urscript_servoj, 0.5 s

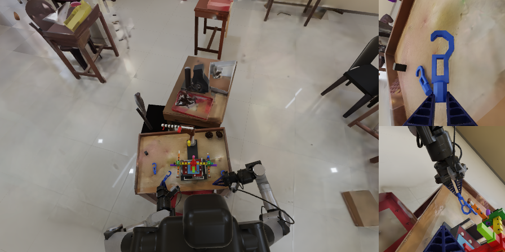R joints -17 -42 6 -85 -115 92 135, 281 -123 188, -19 95 -25, 71 31 63, 0. L joints -8 48 -67 -117 -50 71 52, 339 213 57, 89 6 -46, -37 -49 -79, 14. Camera 51 19 1338, 50 -1 -87, -4 -100 -2
servoj([-0.2930, -0.7291, 0.1047, -1.4814, -2.0007, 1.6090, 2.3586]) # right
rq_move(255) # right
servoj([-0.1407, 0.8421, -1.1624, -2.0387, -0.8784, 1.2465, 0.9001]) # left
rq_move(220) # left

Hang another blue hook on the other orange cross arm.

servoj([-0.2992, -0.7665, 0.1511, -1.4803, -2.0405, 1.5726, 2.3407]) # right
servoj([-0.1178, 0.9372, -1.3230, -1.9120, -1.2837, 1.1425, 0.7956]) # left
rq_move(255) # left
